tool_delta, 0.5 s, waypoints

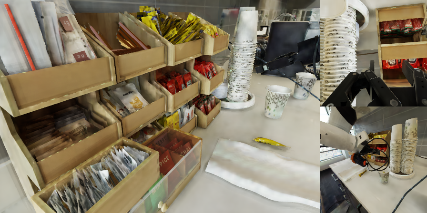R 340 168 658, -70 46 55, -63 -4 -77, 54. Camera 375, -1 42 91, 100 2 0

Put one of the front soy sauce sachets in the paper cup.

R457588559484476493501
